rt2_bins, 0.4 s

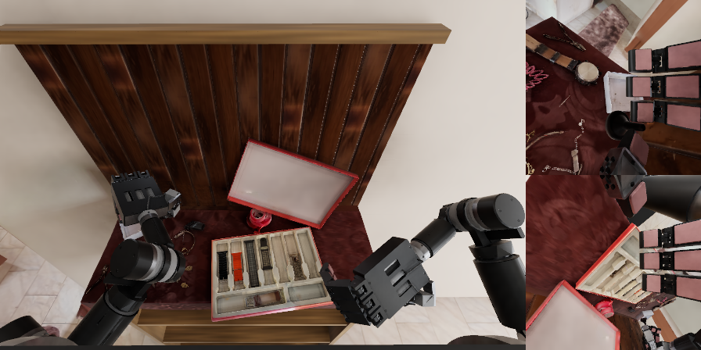R 327 -221 85, -54 17 -82, 20 98 7, 44, tips -24 92 161, -32 134 162, -35 158 140, -32 177 114. L 574 357 87, 76 -21 -61, -20 -98 9, 15, tips -19 -100 155, -33 -117 137, -40 -132 110, -39 -149 83. Base. Camera 111 0 741, 69 0 -73, 0 -100 0

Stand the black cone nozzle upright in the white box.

0 128 128 128 128 128 128 160 128 128 128 128 128 128 128 128 128 128 128 128 133 191 122 129 128 159 225 128 128 128 128 128 128 128 128 128 128 128 128 128 128 128
